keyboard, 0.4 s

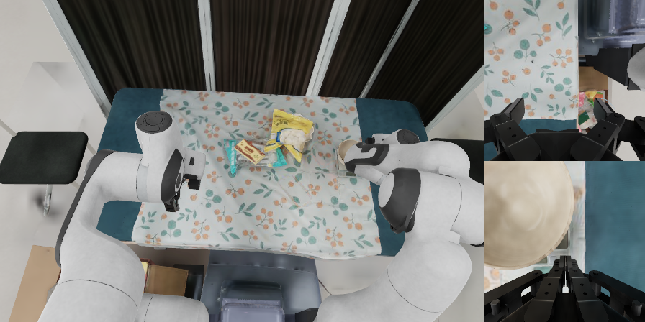R 497 1071 555, 1 99 17, 100 0 -6, 1. L -169 819 353, -2 100 -4, -9 -4 -100, 85. Camera 1113, 1 87 49, 100 -1 0

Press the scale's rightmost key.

R> w1 x1
